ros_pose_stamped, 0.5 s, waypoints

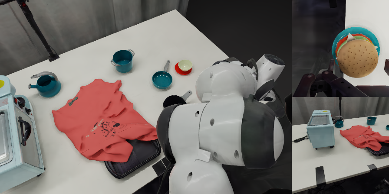R 217 -551 62, -9 15 -99, 99 -13 -11, 84. Camera 209 11 871, 38 -34 -86, -66 -75 0
pose: {position: {x: 0.2172, y: -0.5513, z: 0.0619}, orientation: {x: -0.753, y: -0.653, z: -0.016, w: 0.084}}
gripper: {position: 0.0843}

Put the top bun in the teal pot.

pose: {position: {x: 0.2169, y: -0.5517, z: 0.0727}, orientation: {x: -0.754, y: -0.651, z: -0.018, w: 0.083}}
gripper: {position: 0.0489}
